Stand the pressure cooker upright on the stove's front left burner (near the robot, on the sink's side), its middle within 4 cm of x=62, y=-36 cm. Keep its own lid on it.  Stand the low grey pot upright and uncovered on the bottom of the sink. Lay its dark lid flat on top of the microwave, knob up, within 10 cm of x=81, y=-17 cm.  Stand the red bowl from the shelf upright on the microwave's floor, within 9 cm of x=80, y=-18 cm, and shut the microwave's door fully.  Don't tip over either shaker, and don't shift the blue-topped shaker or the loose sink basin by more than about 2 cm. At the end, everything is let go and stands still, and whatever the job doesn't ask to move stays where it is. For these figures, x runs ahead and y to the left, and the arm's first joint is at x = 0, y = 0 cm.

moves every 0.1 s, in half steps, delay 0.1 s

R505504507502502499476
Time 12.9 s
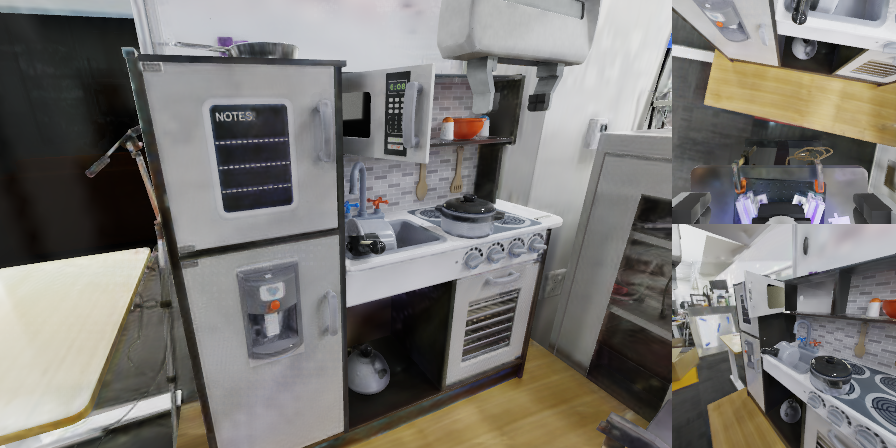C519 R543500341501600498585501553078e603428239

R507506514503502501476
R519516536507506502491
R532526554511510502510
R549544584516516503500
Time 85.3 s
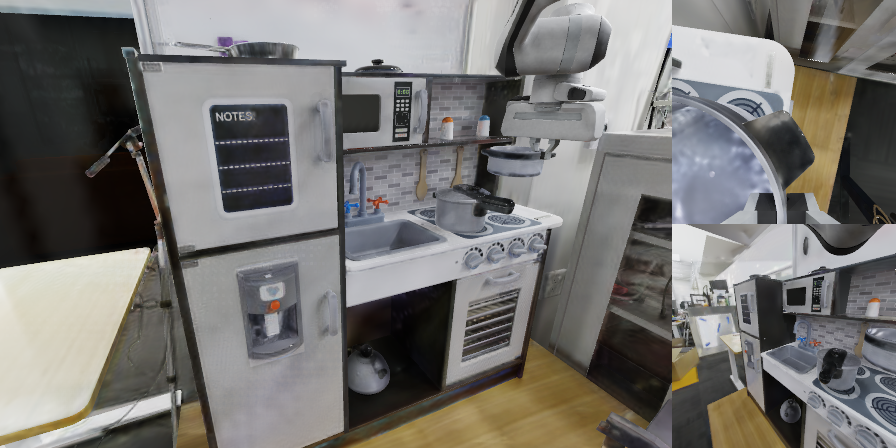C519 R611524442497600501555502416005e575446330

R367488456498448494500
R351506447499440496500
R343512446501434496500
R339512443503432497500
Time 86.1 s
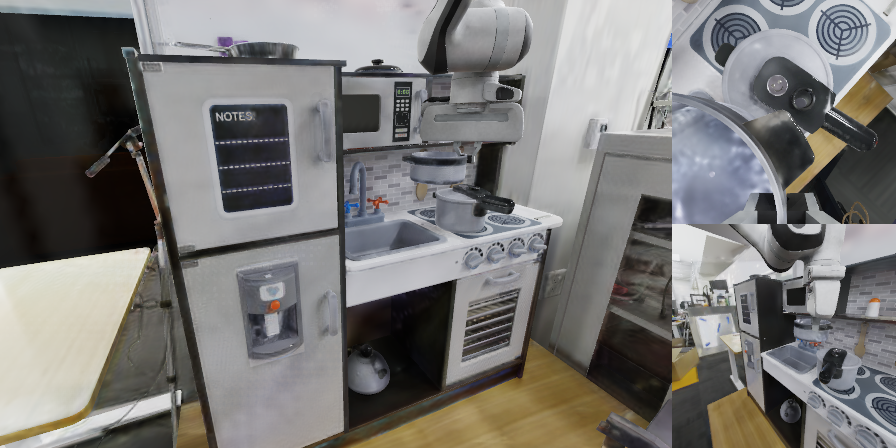C519 R561528430498600498592501462004e564438318

R407562495505476496500
R420578507504486494500
R425590523504492494500
R436596529504498494500
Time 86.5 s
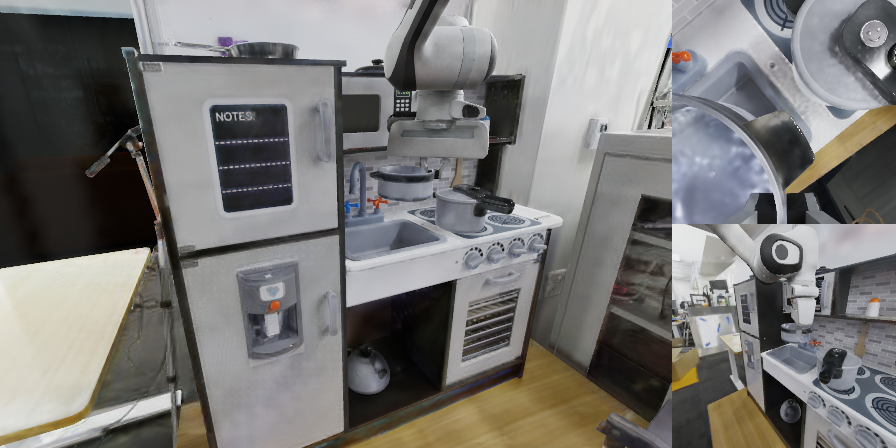C519 R547536428498600498596501471004e561439318

R443598535
R459590540503504497500
R472584542504506499500
R483580540504506499500
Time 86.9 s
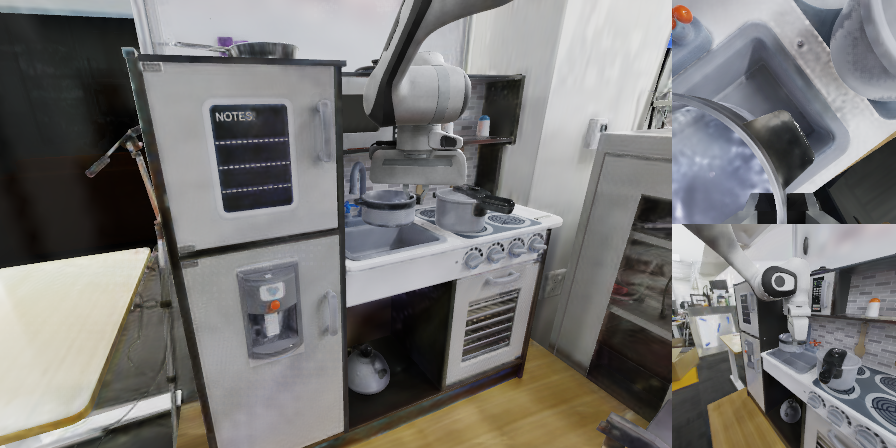C519 R539550428500600498597500474004e555446323

R491578539504506499500
R495580534504506501500
R498582530504506501500
R501582525504504501500
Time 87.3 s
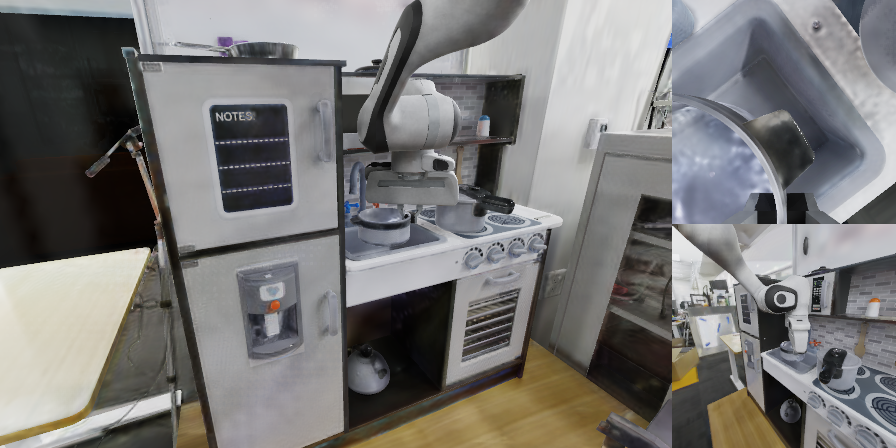C519 R538561430500600498596499474004e552452328

R499582522
R499568520
R499554520
R500540519
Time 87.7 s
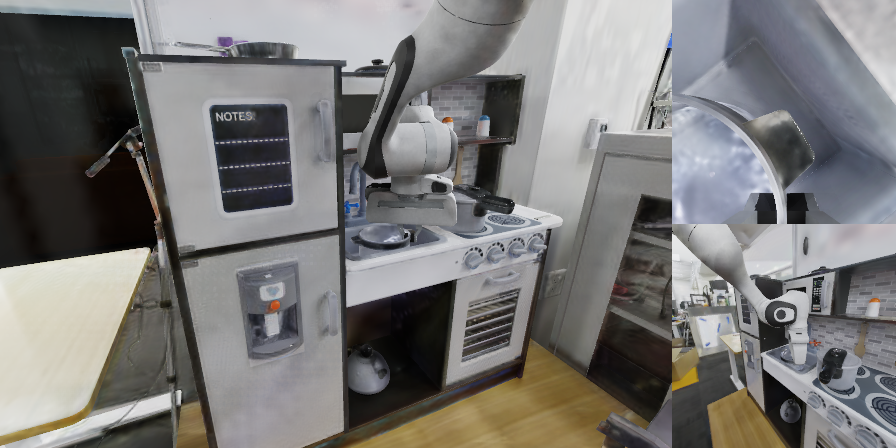C519 R538573430501600498596499473004e551458332

R500532519
R500526519
R502524516
R500518517
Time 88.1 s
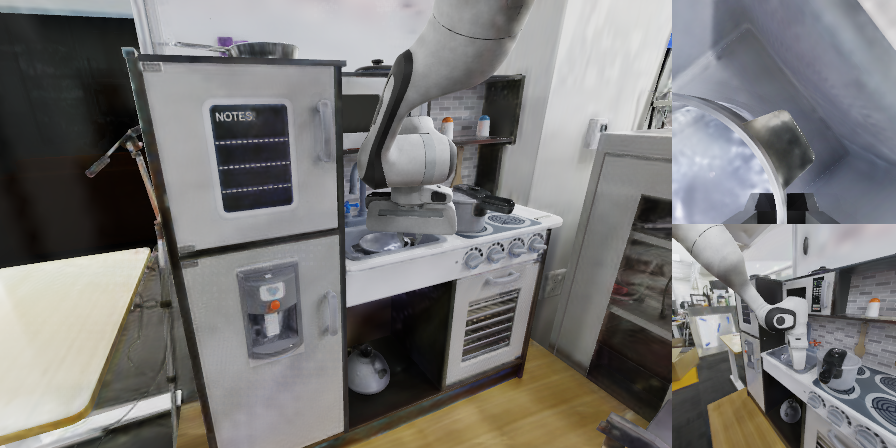C519 R538577430501600498596498472004e551460333

R500514519
R500514517
R500514517
R500514517
R500514517
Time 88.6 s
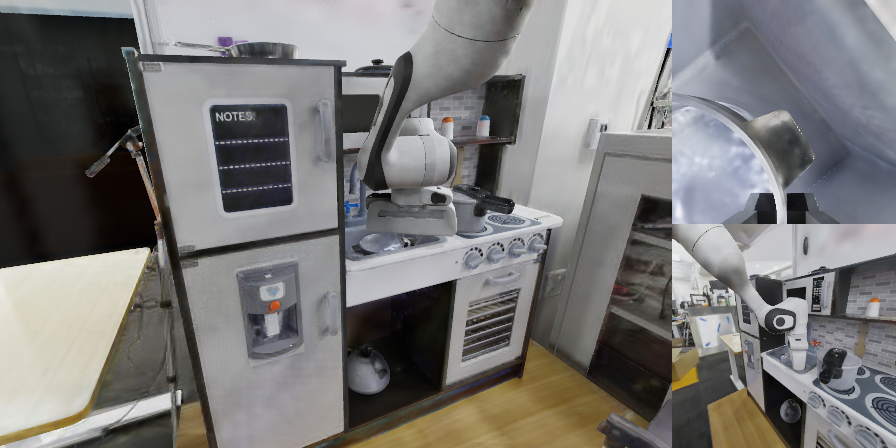C519 R538577430501600499596499472005e551460333

R502512516
R500510513
R501510508
R501510504
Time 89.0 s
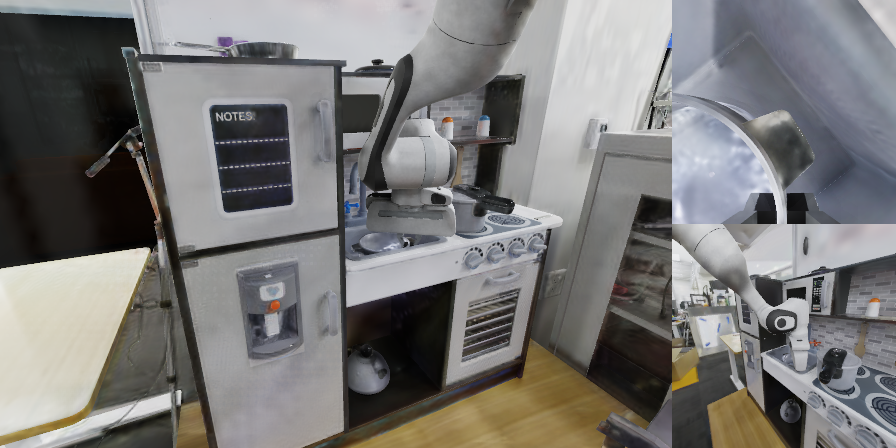C519 R538578432500600500596500472005e551461334

R500510500
R499510498
R499510498
R499510498500500500515
R499510498500500500515
R499508498500500500513
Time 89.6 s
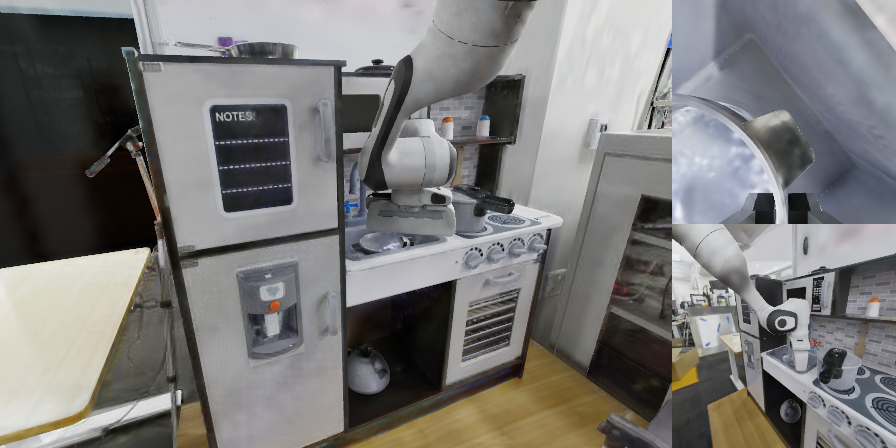C519 R538579432500600500596500472020e551462334

R500502500
R501494502
R501488502
R500480500
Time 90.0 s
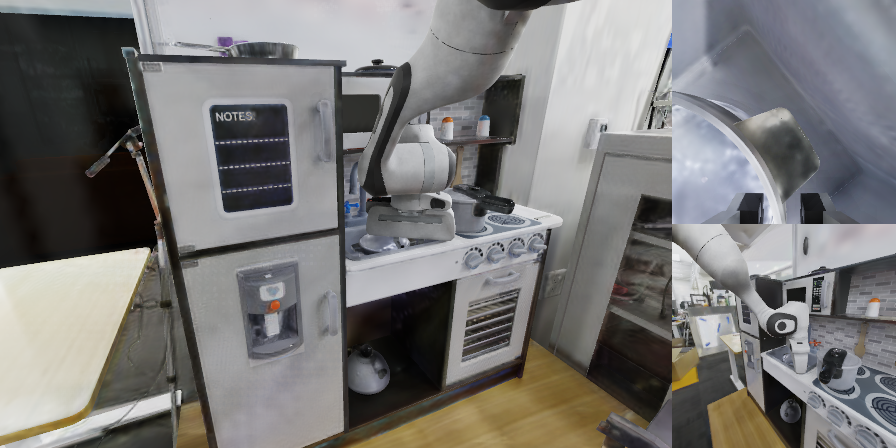C519 R538580432500600500596500472020e551463335

R501472497
R502446493
R503420490
R507386478
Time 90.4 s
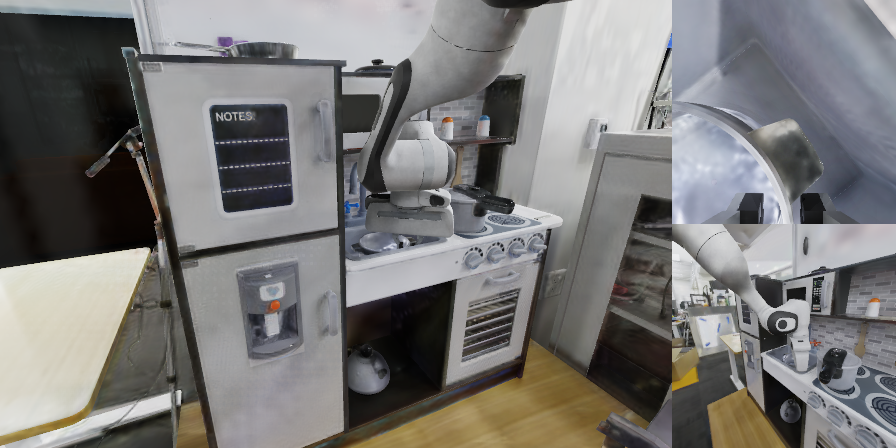C519 R537577434499600501596502472020e552461334

R513360466
R525350440496500495500
R533348414495500493500
R535370401495502493500
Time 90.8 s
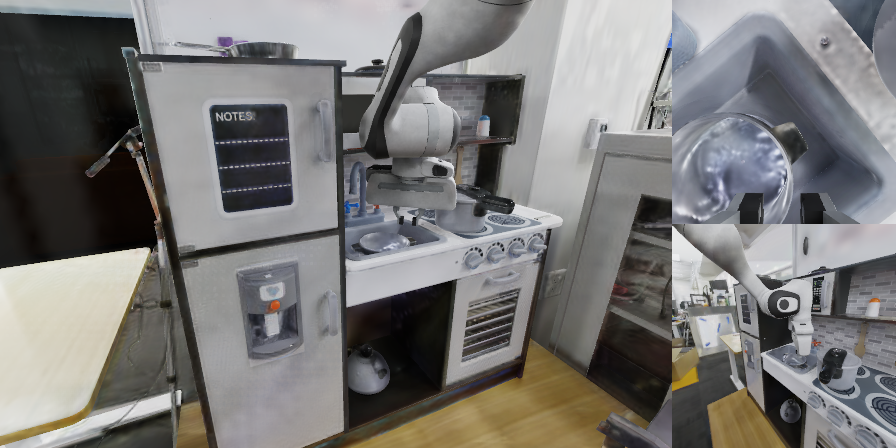C519 R538560434497600502596503473020e554453329

R533390397494502494500
R529424409494504494500
R524450425495504493500
R520474444495506493500
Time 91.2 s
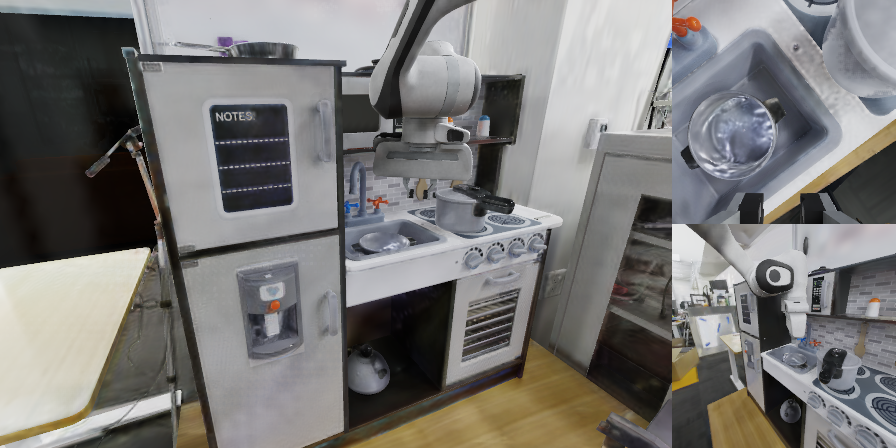C519 R541544425497600501597503474020e558440319

R515490459495506493500
R513498466497506492500
R511498471497506492500
R510498473497506492500
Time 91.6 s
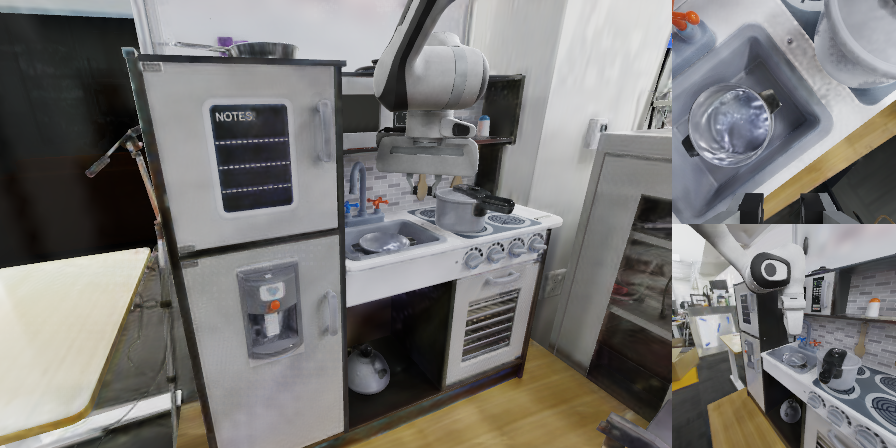C519 R542542422497600501596503474020e560438316

R510496475497506492500
R508494476498504494500
R506492481
R504494488
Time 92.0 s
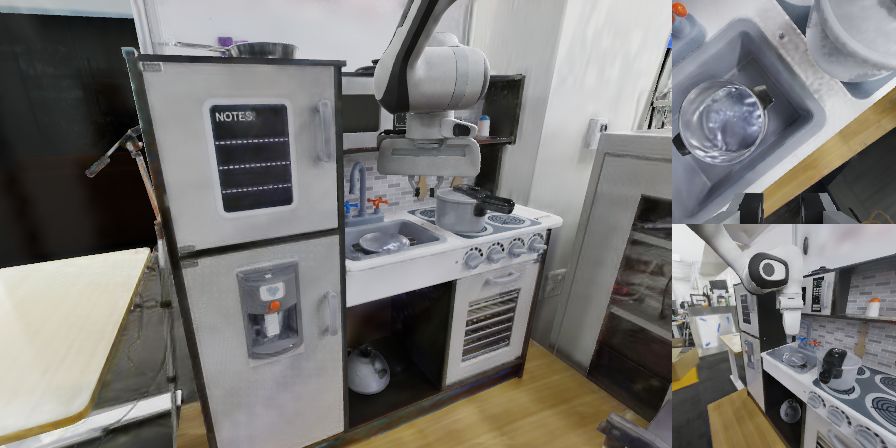C519 R543542420500600500596500472020e560437315

R502496495
hold
hold
R499504504
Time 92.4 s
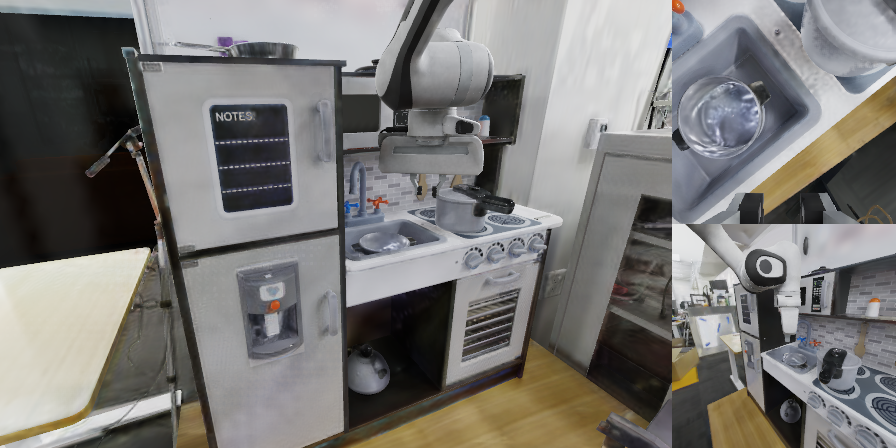C519 R543541419500600500596500472020e560436314

R499502504
R499502504
R499502504
R499502504
R499502504
R499502504
R499502504
R499502504
R499502504
R499502504
R499502504
R499502504
R499504504
R499504503
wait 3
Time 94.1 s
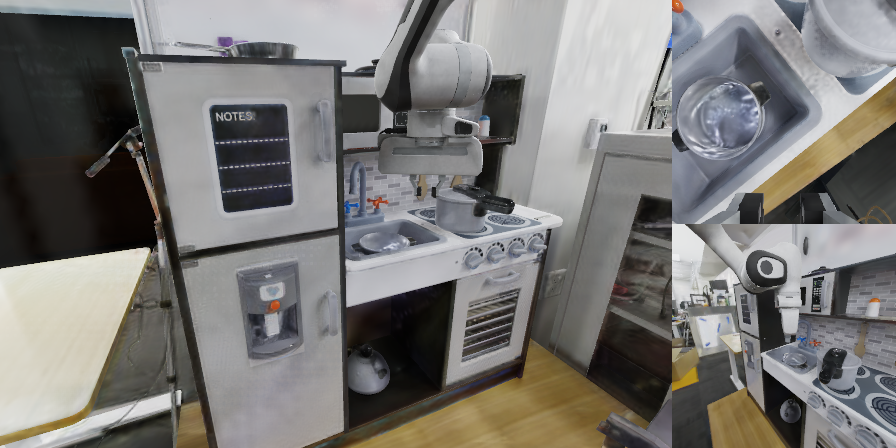C519 R543542419500600500596500472020e560436314

hold
hold
hold
hold
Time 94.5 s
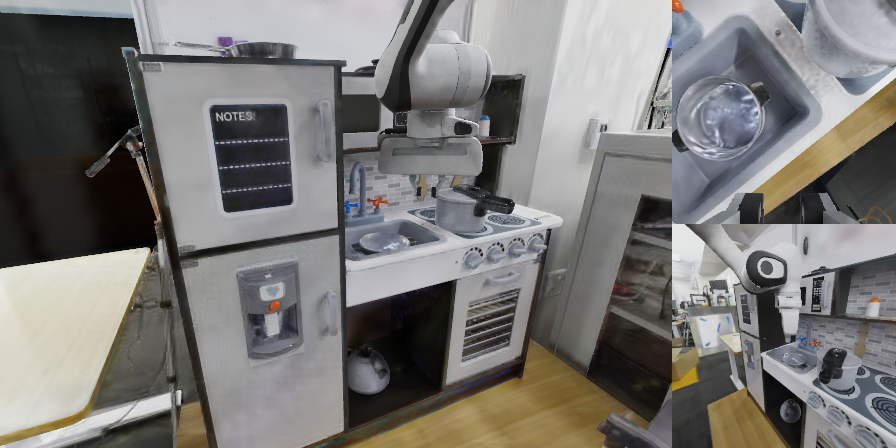C519 R543542419500600500596500472020e560436314

hold
hold
hold
hold
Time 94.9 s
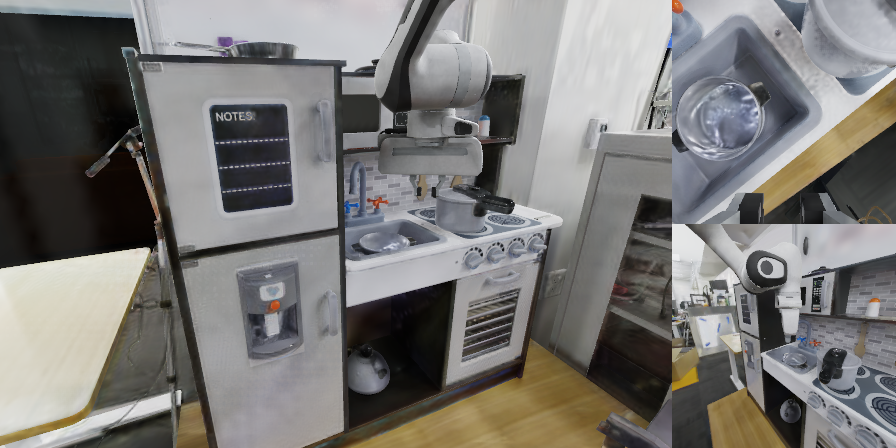C519 R543542419500600500596500472020e560436314

done
